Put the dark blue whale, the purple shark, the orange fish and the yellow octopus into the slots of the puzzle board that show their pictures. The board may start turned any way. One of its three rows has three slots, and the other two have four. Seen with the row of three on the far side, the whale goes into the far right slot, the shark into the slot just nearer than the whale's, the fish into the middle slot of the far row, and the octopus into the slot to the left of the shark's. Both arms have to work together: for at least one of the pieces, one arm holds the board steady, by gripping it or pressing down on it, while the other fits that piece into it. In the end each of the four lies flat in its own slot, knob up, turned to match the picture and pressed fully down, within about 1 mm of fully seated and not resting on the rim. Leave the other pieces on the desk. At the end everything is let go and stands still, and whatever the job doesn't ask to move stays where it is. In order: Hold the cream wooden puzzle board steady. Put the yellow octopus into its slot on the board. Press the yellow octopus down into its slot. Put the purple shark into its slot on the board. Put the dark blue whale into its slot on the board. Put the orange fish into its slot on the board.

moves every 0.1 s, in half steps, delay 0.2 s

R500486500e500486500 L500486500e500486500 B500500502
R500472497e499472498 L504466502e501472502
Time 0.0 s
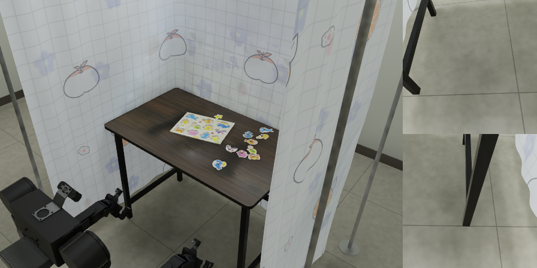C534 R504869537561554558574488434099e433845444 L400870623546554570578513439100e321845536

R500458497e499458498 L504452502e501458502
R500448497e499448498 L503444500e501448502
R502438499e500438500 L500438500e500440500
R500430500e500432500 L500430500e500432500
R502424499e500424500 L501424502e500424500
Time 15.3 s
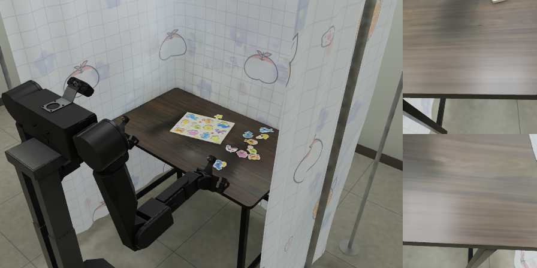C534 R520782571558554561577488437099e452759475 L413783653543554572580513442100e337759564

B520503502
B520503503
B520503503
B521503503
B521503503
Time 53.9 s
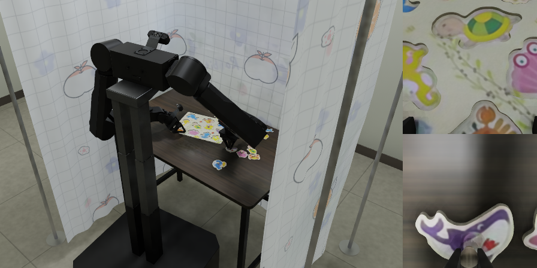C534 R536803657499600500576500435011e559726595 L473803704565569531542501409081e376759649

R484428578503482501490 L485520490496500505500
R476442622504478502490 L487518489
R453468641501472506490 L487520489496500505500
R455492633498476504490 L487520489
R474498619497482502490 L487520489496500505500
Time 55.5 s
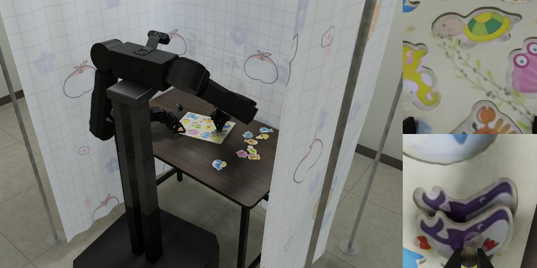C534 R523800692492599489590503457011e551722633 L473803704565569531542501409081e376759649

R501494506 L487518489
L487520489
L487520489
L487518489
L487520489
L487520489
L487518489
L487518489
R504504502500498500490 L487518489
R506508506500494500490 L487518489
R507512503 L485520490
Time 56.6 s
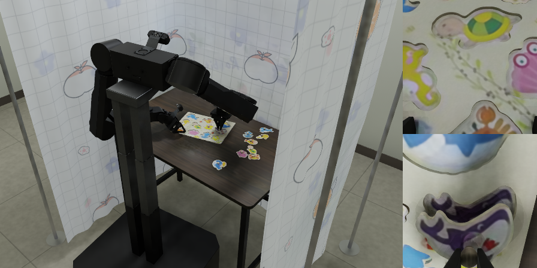C534 R524799694492599490591503458011e551721634 L473803704565569531542501409081e376759649

R501514502 L487518489
R496510500 L487520489
R493508497 L487520489
R492506495 L487518489
R495506496 L487518489
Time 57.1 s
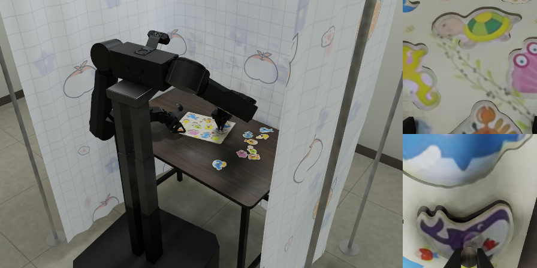C534 R525800695493599491592502460011e551721635 L473803704565569531542501409081e376759649

R495506496 L487518489
R496504498 L487520489
R496504498 L487518489
R498502497 L487518489
R498502497 L487520489
R498502497 L487518489
R498502497 L487520489496500505500
R498502497 L487520489
R500502496 L487520489
L487520489
L487520489496500505500
L487518489
L487520489
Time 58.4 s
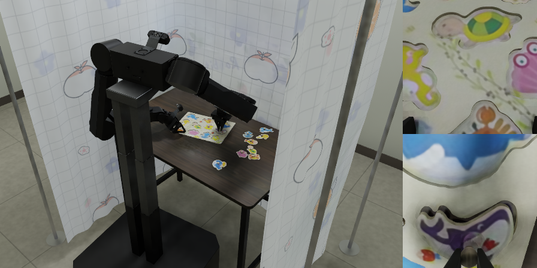C534 R525801695493599491592503460011e550721635 L473803704565569531542501409081e376759649

R503500501 L487520489496500505500
R504500502 L487518489
R508498505 L487520489
R511498507 L487520489
R511498507 L487520489
R509496506 L487518489
R507494508 L487520489
R507494508 L487520489
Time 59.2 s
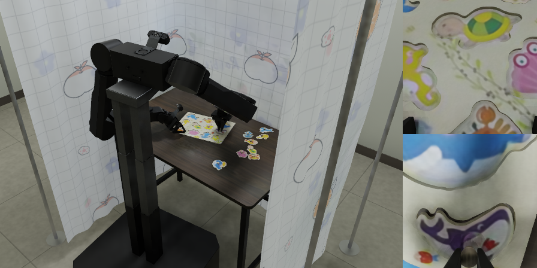C534 R525801695493599490592503461011e550721635 L473803704565569531542501409081e376759649

R506496506 L487520489496500505500
R505498504 L487518489
R504498502 L487520489
R504498502 L487520489
R504498502 L487518489
R504498502 L487520489496500505500
L487520489
L487520489496500505500
L487518489
R500502500500500500509 L487518489
R499506498 L487518489
R500512496 L487520489
R499516494 L487520489
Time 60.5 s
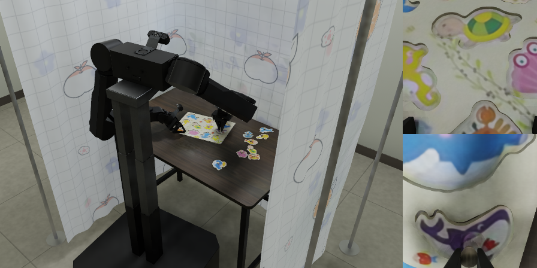C534 R526801695493599490592503460011e550721635 L473803704565569531542501409081e376759649

R500512496500502500521 L487520489496500505500
R501510495500502500521 L487520489496500505500
R497508490498500501513 L487520489
R492506491 L487520489496500505500
R493506492 L486520488496500505500
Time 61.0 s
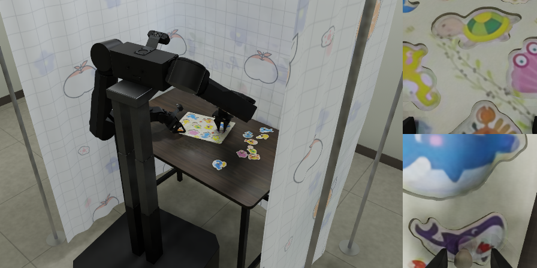C534 R527802696493599491591502459030e550721635 L473803704565569531542501409081e376759649

R493506492 L487520489496500505500
R493506492 L486520488496500505500
R493506492 L487520489496500505500
R495502496 L486520488496500505500
L486520488496500505500
L486520488496500505500
L486520488496500505500
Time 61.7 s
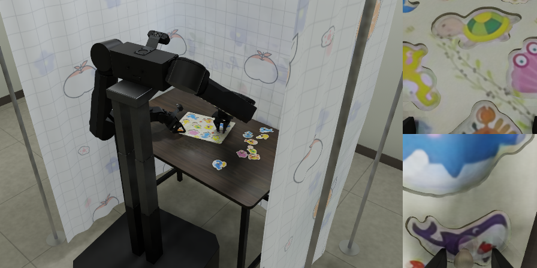C534 R526803695493599490591502460031e550721635 L473803704565569531542501409081e376759649

L487518489
L486520488496500505500
L487520489
L486520488496500505500
L487520489496500505500
L486520488496500505500
L486520488496500505500
L486520488
R500494500 L486520488496500505500
R500488500 L487520489496500505500
R499466498 L486520488496500505500
R504446495 L486518488496500505500
R507440461505504497505 L486520488496500505500
R509440434509508495505 L487518489
R499460398507506496508 L487520489496500505500
R484484374506508499506e536504398 L486520488
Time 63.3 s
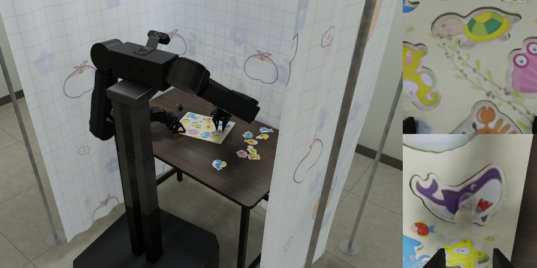C534 R525796689493599490590502456033e554720629 L473803704565569531542501409081e376759649

R472500358504510500510 L487520489
R475496358504512500508 L486520488496500505500
R476494365506512499508 L486520488496500505500
R480492367506514499505 L487518489
R483492372504512500500 L486520488496500505500
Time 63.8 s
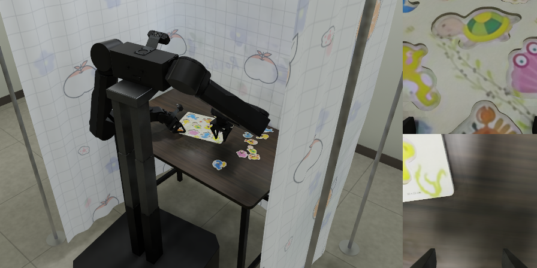C534 R523793659497600495583500445046e561721605 L473803704565569531542501409081e376759649

R487492382503510498500 L487520489
R491498405503508498500 L486520488496500505500
R491506424503506498500e479504412 L486520488496500505500
R497516453e480510440 L486520488496500505500
R497524472 L487520489496500505500
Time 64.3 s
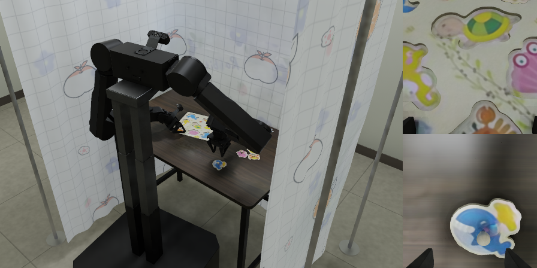C534 R520794631499600500577500437049e560723580 L473803704565569531542501409081e376759649

R508514493 L486520488496500505500
R511508495 L486520488496500505500
R508508493 L487518489
R506506494 L487520489496500505500
R506506494 L487518489
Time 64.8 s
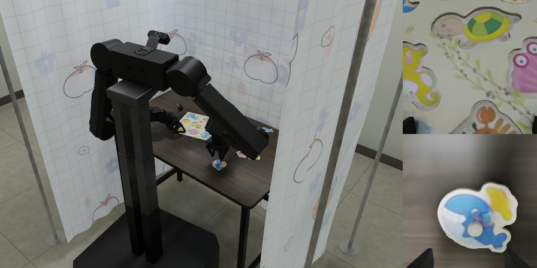C534 R519796627499600501577502437049e557725573 L473803704565569531542501409081e376759649

R506506494 L486520488496500505500
R504504495 L486520488
R502502496 L487518489
L486520488496500505500
L487518489
L486520488496500505500
L487518489
L486520488
R502512499 L487518489
R502520499 L487518489
R501524497 L486520488
R498514501 L486520488
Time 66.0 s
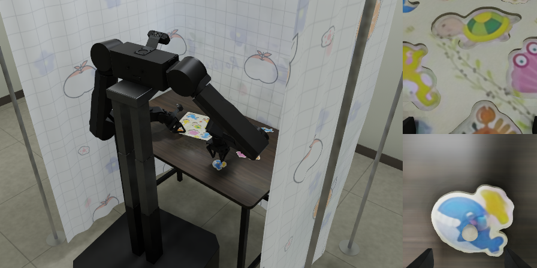C534 R520798627500600500577501436049e557725572 L473803704565569531542501409081e376759649

R494510506 L486520488496500505500
R491512508 L487520489
R488516507 L487520489496500505500
R487518506 L486520488496500505500
R488514507 L487520489496500505500
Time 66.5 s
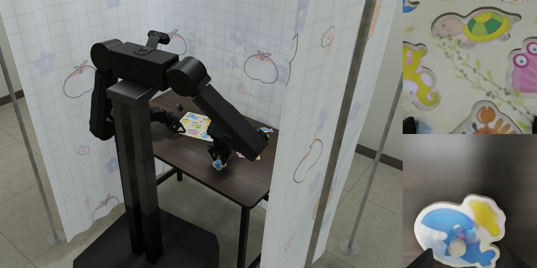C534 R522802626501600500577499436049e556725571 L473803704565569531542501409081e376759649

R491508508 L486520488496500505500
R491504508 L487518489
R489500509 L487520489496500505500
R488500507 L486520488496500505500
R488500507 L486518488
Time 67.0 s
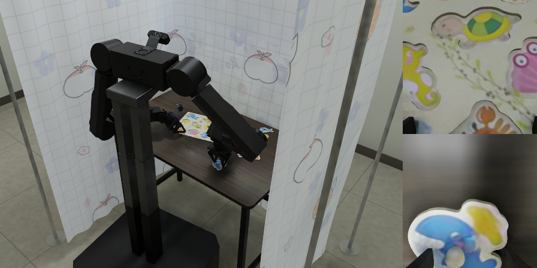C534 R522804625501600499576499436049e555726571 L473803704565569531542501409081e376759649

R488500507 L487518489
R490500506 L487520489
R493500504 L487518489
L487520489496500505500
L487518489
L486520488
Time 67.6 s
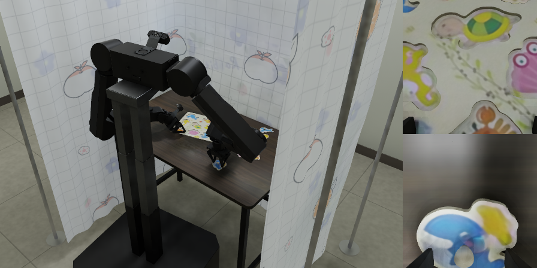C534 R520804626500600500577500436049e555727572 L473803704565569531542501409081e376759649

L487520489
L487518489
R500498500500500500460 L486520488496500505500
R500498500500500500460 L487520489
R500498500500500500464 L487518489
R500498500500500500485 L486520488496500505500
R500498500500500500490 L486520488
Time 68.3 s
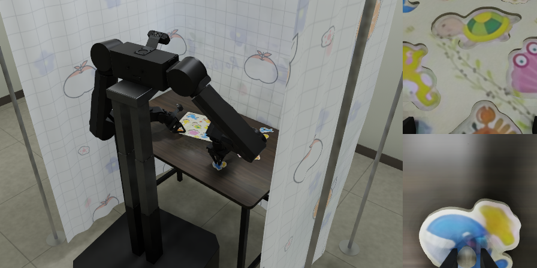C534 R520804626500600500577500436013e555727572 L473803704565569531542501409081e376759649

R500498500500500500490 L486520488496500505500
R500500500500500500490 L486520488496500505500
R501476502500498500490 L487518489
R502452503500496500490 L487520489496500505500
R508436544502482499490 L487520489
R528430581502472496490 L486518488
R541450620506462494490 L487518489
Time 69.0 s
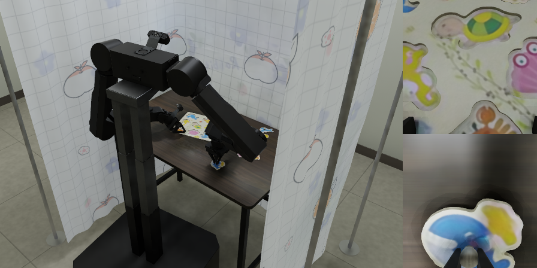C534 R518800625496600496578500437011e556726574 L473803704565569531542501409081e376759649

R536476628504456495490 L487520489
R533498627497454495490 L487520489
R540502630498454492490 L487518489
R547500631498452489490e503472606 L486520488
R549500627497454488490 L487520489
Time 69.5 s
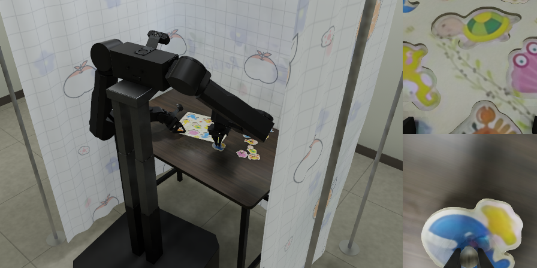C534 R521792651495600494596503471011e564719598 L473803704565569531542501409081e376759649

R546502626495454489490 L487520489
R548498628497454490490 L486520488496500505500
R550498631498458489490 L487520489
R551496630497460488490 L486520488496500505500
R547500624497466488490e458456615 L487518489
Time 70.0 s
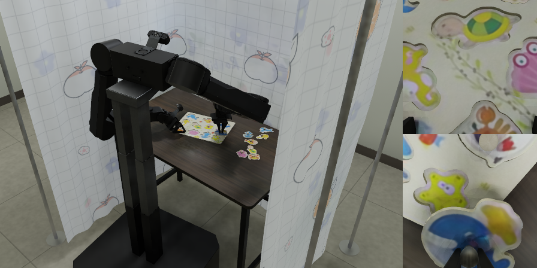C534 R526793681502600492598500520011e561713624 L473803704565569531542501409081e376759649

R545502620498472489490 L486520488
R540512597498478489490 L487518489
R533522578498488489490 L486520488496500505500
R523526545499496491490 L486520488
R521522527501502490490 L487518489
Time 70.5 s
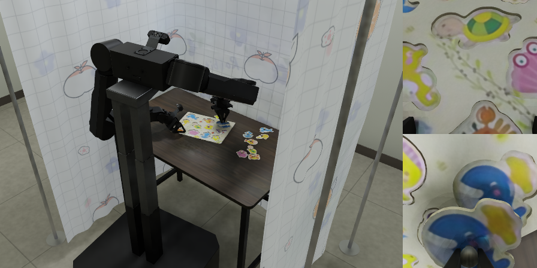C534 R528796707507599491587498550011e550706648 L473803704565569531542501409081e376759649

R521510511500502493490 L486520488496500505500
R519502505 L487520489
R514498503 L486520488496500505500
R511498503 L487520489496500505500
R511498503 L486520488496500505500
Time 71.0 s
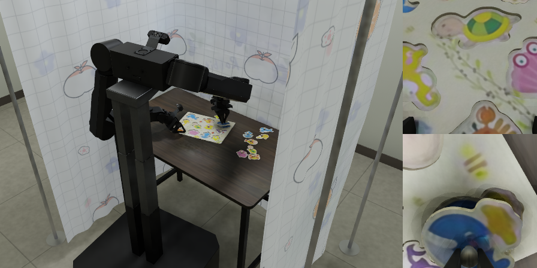C534 R529799712510599491586496550011e544707654 L473803704565569531542501409081e376759649

R511498503 L487518489
R509498504 L486520488496500505500
R507498503 L486520488
L486520488496500505500
L487518489
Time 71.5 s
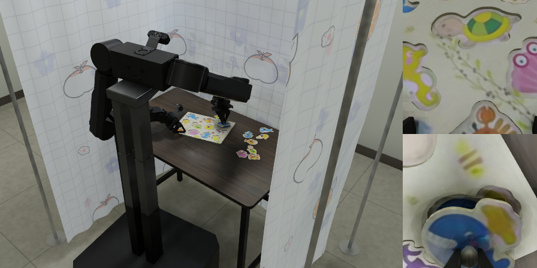C534 R530800711511599491586495550011e544707654 L473803704565569531542501409081e376759649

L486520488496500505500
L487520489
L486520488496500505500
R502502503 L487518489
R505508504 L487520489496500505500
R505512504 L487518489
R504514500 L487518489
R502510496 L487520489
R500506496 L487518489
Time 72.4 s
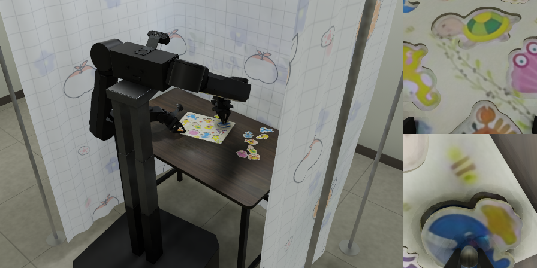C534 R531801713511599492586494551011e543708655 L473803704565569531542501409081e376759649

R498504497 L487520489496500505500
R497504495 L486520488
R500504496 L487520489
R497506495 L487518489
R498504497 L486520488
R498504497 L487520489
R498504497 L486520488496500505500
R498504497 L487520489
R498504497 L487520489
L487520489496500505500
L487520489
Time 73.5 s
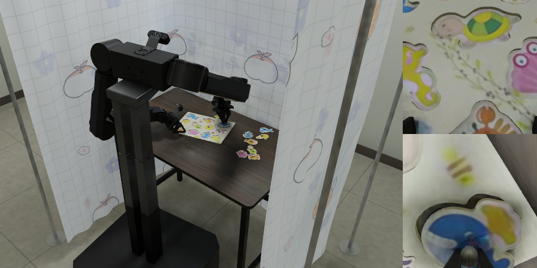C534 R531801713511599492586494550011e542708655 L473803704565569531542501409081e376759649

L486520488
R497500499 L487520489496500505500
R493502500500502500490 L487520489496500505500
R489502502 L486520488
R488502503 L487518489
R491500501 L487520489
R496500500 L487518489
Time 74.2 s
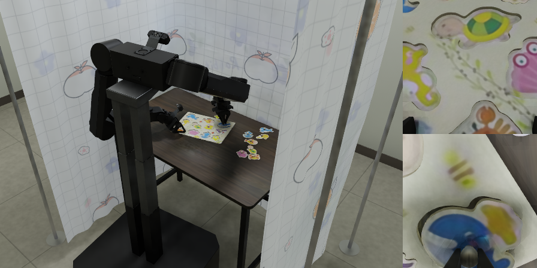C534 R531802713512599492587494550011e542708655 L473803704565569531542501409081e376759649

R496502500 L487520489
R496500500 L487520489
R496500500 L487520489496500505500
R496500500 L486520488
R496500500 L486520488496500505500
R496500500 L487518489
L486520488496500505500
L487520489
L487520489
L486520488496500505500
L487520489496500505500
R499504498500500500509 L487518489
R500506500 L487518489
R499512498 L487520489
R501516497 L487520489
R502510499500500500521 L487520489
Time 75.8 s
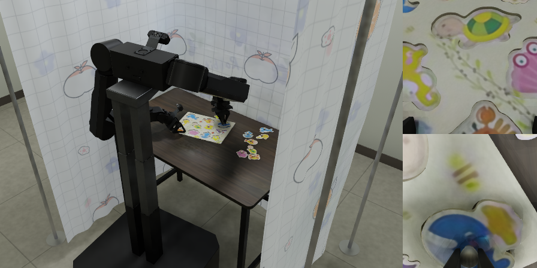C534 R530802713512599491587494550011e541708656 L473803704565569531542501409081e376759649

R500504500500500500521 L487520489
R504500500500500500513 L487520489
L487520489
L487520489
L487520489
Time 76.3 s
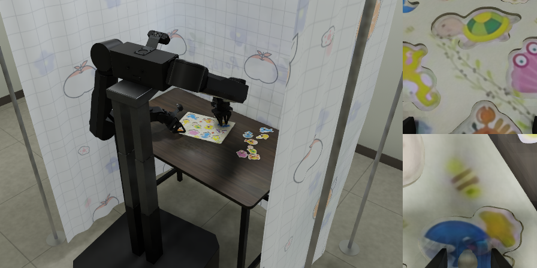C534 R530804713511599492587495549030e540709656 L473803704565569531542501409081e376759649

L487520489
L487518489
L487520489
L487520489
L487520489
L486520488
L487520489
L487520489
L487520489
L487520489
L487520489
L487520489
L487518489
L487518489
R500494500 L487520489
R501488502 L487520489
R506468499 L487520489
R508446498 L487520489
R531436479504504502506 L487520489
R555426467509508504506 L487520489
R581440444510512505510 L486520488
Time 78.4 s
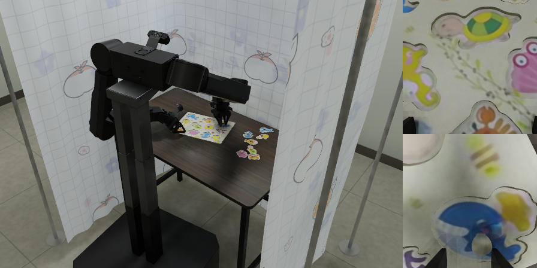C534 R530801709511599488587496550032e544708652 L473803704565569531542501409081e376759649

R587460428511514507508 L487520489
R583474421512516509512 L487520489
R578478417511516510509 L487520489
R572488414508514509505 L487520489
R567494417507514507500e536496398 L487520489
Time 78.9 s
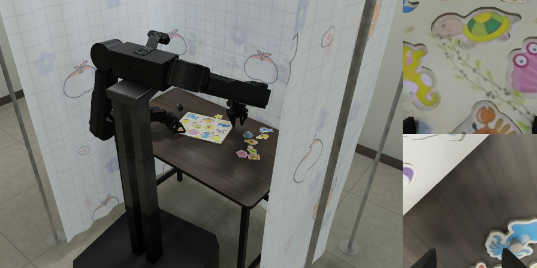C534 R550793692506600495592497539047e563702631 L473803704565569531542501409081e376759649

R555498436506510506500e524500420 L487520489
R545506451505508504500 L487520489
R529510475 L487520489
R523516491 L487518489
R518510499 L487520489
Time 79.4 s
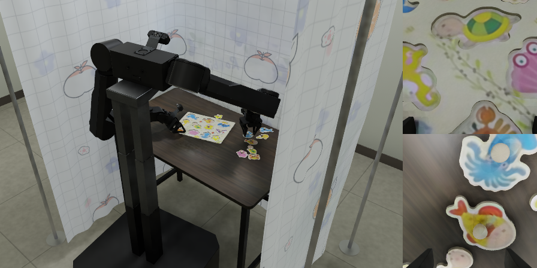C534 R562795675498600499595502531049e570701613 L473803704565569531542501409081e376759649

R514502501 L487520489
R509496506 L487518489
R509496506 L487520489
R509496506 L487518489
R509496506 L487520489
R504494507 L487518489
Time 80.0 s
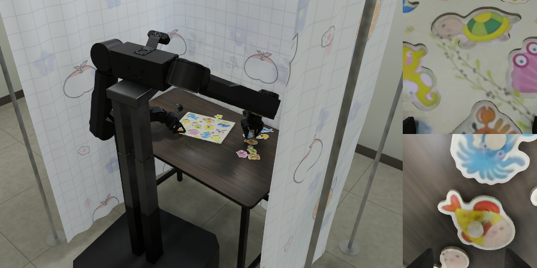C534 R564797673498600499595502530049e570702612 L473803704565569531542501409081e376759649

R502494508 L487520489
R501494506 L487518489
R501496506 L487520489
R500496504 L487520489
R500498504 L487520489
L487520489
R499510505 L486520488
R501518506 L487520489
R501522506 L487520489
R502522499 L487520489
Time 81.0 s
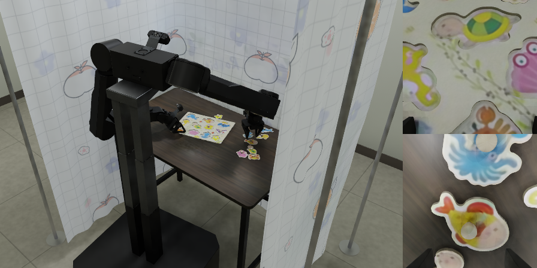C534 R565798674499600500596501530049e570702612 L473803704565569531542501409081e376759649

R499522491 L487520489
R497524488 L487518489
R493528488 L487520489
R494526490 L487520489
R494518490 L486520488496500505500
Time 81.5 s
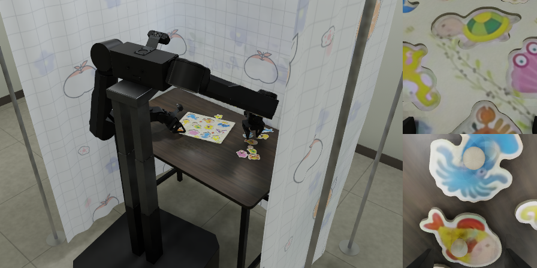C534 R566800676500600501596500529049e569704615 L473803704565569531542501409081e376759649

R495512489 L487518489
R495512489 L487520489
R495510489 L487520489
R494510487 L487520489
R495510489 L487520489
R496506493 L487520489
